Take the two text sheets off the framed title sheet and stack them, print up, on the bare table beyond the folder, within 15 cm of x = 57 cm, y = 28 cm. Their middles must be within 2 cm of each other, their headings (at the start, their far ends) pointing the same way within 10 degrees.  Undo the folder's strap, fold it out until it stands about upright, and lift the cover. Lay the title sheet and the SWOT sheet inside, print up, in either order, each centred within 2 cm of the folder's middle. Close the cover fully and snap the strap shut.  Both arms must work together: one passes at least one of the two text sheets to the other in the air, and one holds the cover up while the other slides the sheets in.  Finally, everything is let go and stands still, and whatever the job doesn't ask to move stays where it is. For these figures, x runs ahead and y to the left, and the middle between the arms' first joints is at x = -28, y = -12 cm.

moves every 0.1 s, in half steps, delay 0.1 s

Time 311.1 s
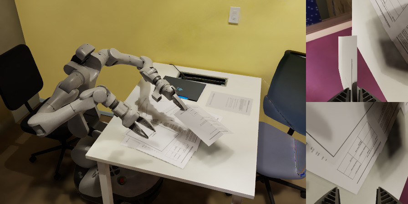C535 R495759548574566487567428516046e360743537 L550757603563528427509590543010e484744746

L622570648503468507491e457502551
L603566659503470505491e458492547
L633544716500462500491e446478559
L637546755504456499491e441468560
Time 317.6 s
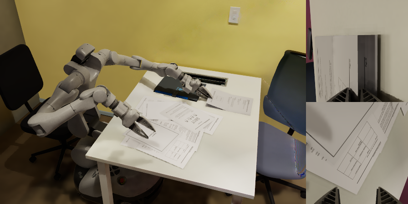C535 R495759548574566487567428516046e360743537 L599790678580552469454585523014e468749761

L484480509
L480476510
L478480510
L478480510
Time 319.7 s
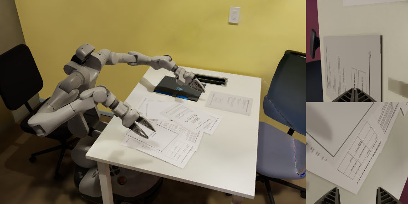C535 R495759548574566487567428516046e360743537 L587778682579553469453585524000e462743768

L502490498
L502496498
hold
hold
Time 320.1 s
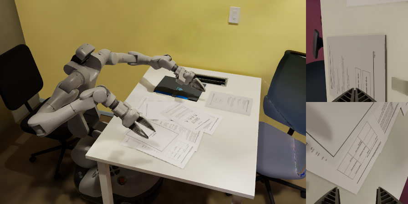C535 R495759548574566487567428516046e360743537 L587776682580552469454585524000e462743768

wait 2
L496502499498500502500e498502500
L485510493497504504500e491508502
L471518484496510507500e482516507
L454532477496516511500e471524511
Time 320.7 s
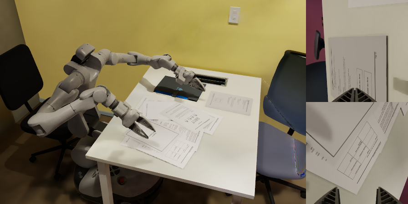C535 R495759548574566487567428516046e360743537 L586776681579552467454586524000e460744769

L441538480493518513500e460530515
L429544488493520515500e449532519
L417546498493522515500e438532523
L410544511495522513500e428530525
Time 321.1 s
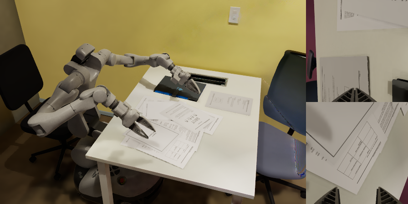C535 R495759548574566487567428516046e360743537 L576779679571554455452584526000e452749772

L405544528497520514500e418526525
L402538544498520512500e409518527
L399534560500518508500e403508528
L400532574505514507500e399498527
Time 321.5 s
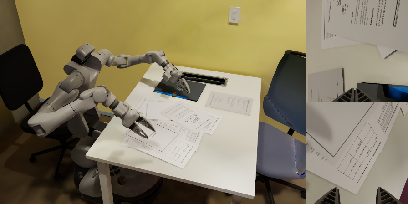C535 R495759548574566487567428516046e360743537 L559782686561556444452582531000e435753777

L399528578507512505500e402488523
L403522579509512504500e406480520
L409518578511512504500e415474516
L419514570511508504500e426472512
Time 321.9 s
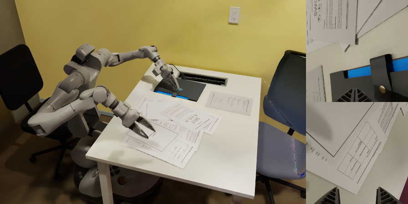C535 R495759548574566487567428516046e360743537 L541783703556560443455580540000e416751781

L433510560510506502500e437474508
L447508543508506502500e454478505
L466506526506504503500e475484503
L486504511e489492502
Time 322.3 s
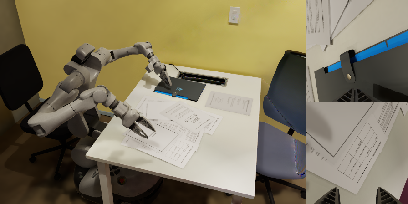C535 R495759548574566487567428516046e360743537 L529784714553564444457577547000e405747783

L495502503
hold
hold
hold
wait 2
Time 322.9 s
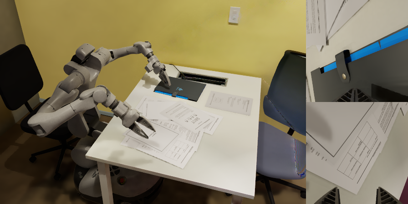C535 R495759548574566487567428516046e360743537 L528784715553564445456576547000e404746783

hold
hold
R502500500e500504502
R504502501507502497500e500508502
R509504504513502496500e499516504
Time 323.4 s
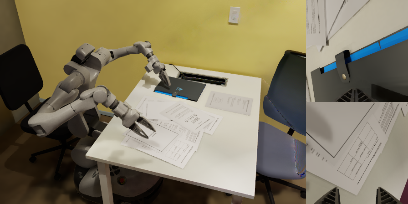C535 R495759548574566487567428516046e361744538 L528784715553564444456576547000e404746783

R515510509521504496500e503522505
R522504511528504493500e507530505
R528502514533506490500e511536506
R535498517537506489500e517542509
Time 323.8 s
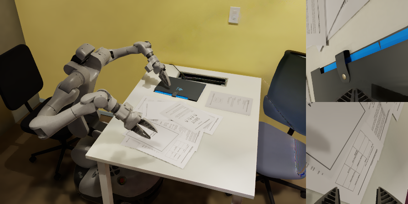C535 R498762551576565496565424502046e362748539 L528784715553564444456576547000e404746783

R544496527543504488500e525544509
R555488533547504487500e533546510
R561482541551504488500e542550512
R570472550556502486500e552550514
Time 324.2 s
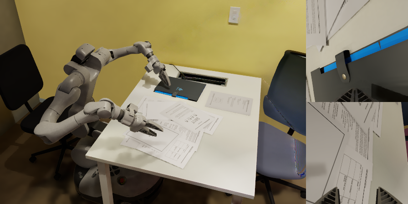C535 R507764558580559514560424476046e366758541 L528784715553564444456576547000e404746783

R577464564558500487500e562548516
R581458575557498489500e572546518
R587448588557496491500e582540520
R589440605556492493500e591532522
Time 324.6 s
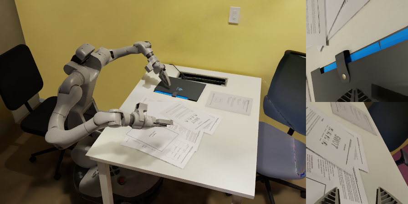C535 R522761574582543537557437447046e379767545 L528784715553564444456576547000e404746783

R587434619554488496500e599522526
R584432635551486500500e605512527
R576432652546484503500e608502529
R565434666539480508500e612490530
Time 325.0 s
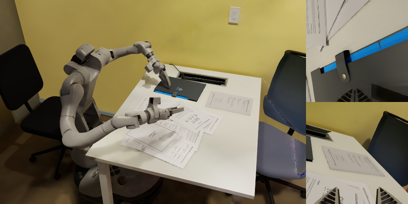C535 R538753601578526558563462432046e398772550 L528784715553564444456576547000e404746783

R553440676533478510500e614476533
R541446683526476513500e610464532
R524460686517476518500e608454533
R511476684506478520500e601446534
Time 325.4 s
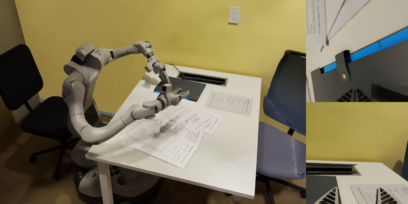C535 R547747639564520574577486438046e418768556 L528784715553564444456576547000e404746783

R495494678500478518500e593438535
R486510664494480519500e583432535
R480526641486484520500e577428535
R474542621480486517500e567426534
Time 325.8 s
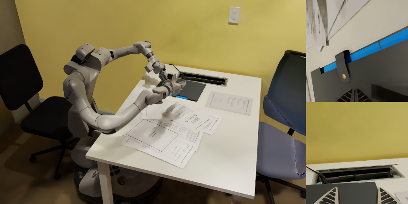C535 R545752675548530582586499449046e436757563 L528784715553564444456576547000e404746783

R472556599477488516500e557426532
R477562573473492513500e549426530
R482564549471496511500e541428529
R486566528472500509500e534434525
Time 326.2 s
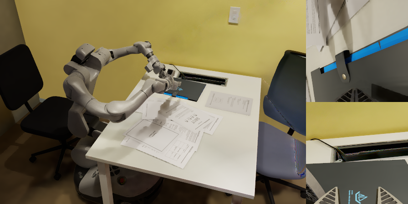C535 R539767693537549579590503456046e447743570 L528784715553564444456576547000e404746783

R494562511472500507500e526440521
R498554498475502505500e522446521
R502544490477502502500e515454515
R501536486482502500500e512462513
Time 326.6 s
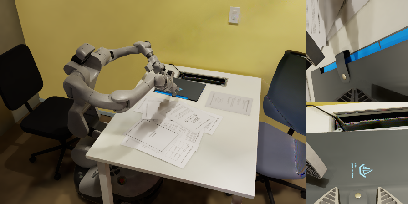C535 R537781694535565568589500455047e452733574 L528784715553564444456576547000e404746783

R503524486487502502500e508472510
R504512491492502500500e505482507
R503504496e503490505
hold
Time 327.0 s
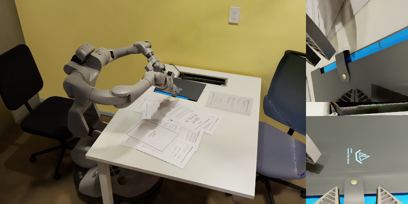C535 R537785692535570562589496454047e453728575 L528784715553564444456576547000e404746783

hold
R500504498
R500504498
hold
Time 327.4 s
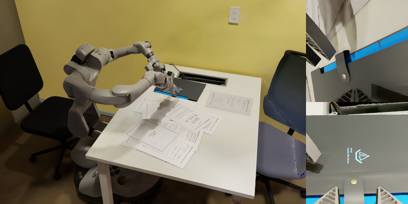C535 R537785692535570562589496454047e453728576 L528784715553564444456576547000e404746783

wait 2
R499508506 L489504502500500500504
R500516512 L478510506
R499522514500498500500 L474512507e465480501
R501520515 L478512510e467472504
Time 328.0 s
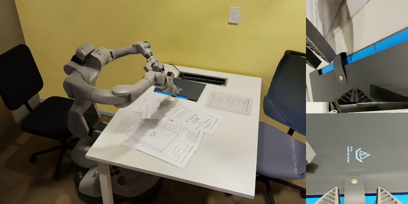C535 R537787693535571561589496454047e453728576 L526785715553564444457577547000e402746783

R501516515 L476518509502498500500
R500510510 L487512506
R501508504 L489506504e484486501
R504506501 L489506506e484482501
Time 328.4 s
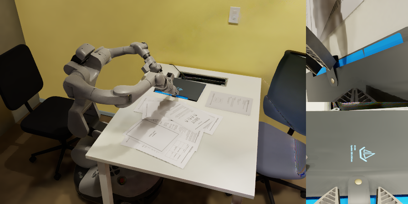C535 R537790695534571562589497454047e454729578 L522787717553564445456577547000e397743783

R504506501 L484512507
R504504501 L487508506
R504504501 L489506506
R502504502 L491506504
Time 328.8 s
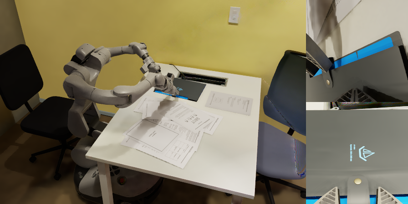C535 R537790695535571561589496454047e454730578 L520788718553564445456576547000e394741782

R502506502 L491504504
R502504502 L493504505
R502504500 L493504503
R502504500 L493504503e490490500
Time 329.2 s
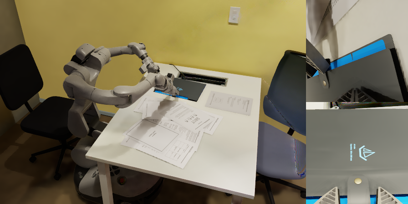C535 R537791696535571562589497454047e454730579 L518789719553564445456576547000e392741782

R502504500 L495504503e490490500
R504502501 L495504503
R504504501 L498504502
R502506502 L500504500
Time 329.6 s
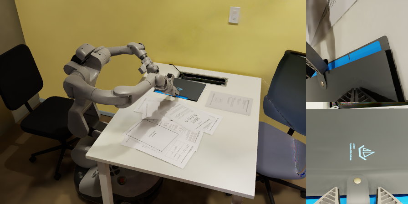C535 R538791696535571562589496454047e454731579 L517790719553564445456577547000e390740782

R500506502 L500506500
R502506502 L500506498
R502506502 L500506498
R502504502 L500506498
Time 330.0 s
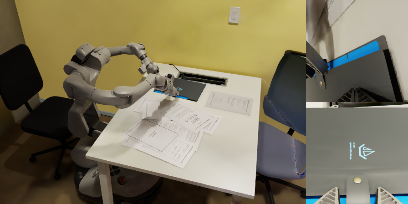C535 R538792696535571562589496454047e454731579 L517790719553564445456576547000e390740782

L500506498
L500506498
L502506498
L502506500
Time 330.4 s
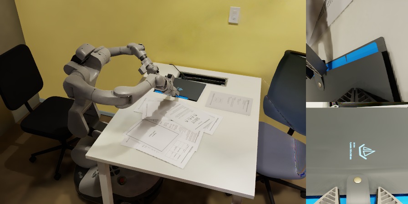C535 R538792696535571562589496454047e454731579 L517791719553565445456576547000e390741782

L500506500
L500508500
L500506498
R500500500500498500494 L500506498
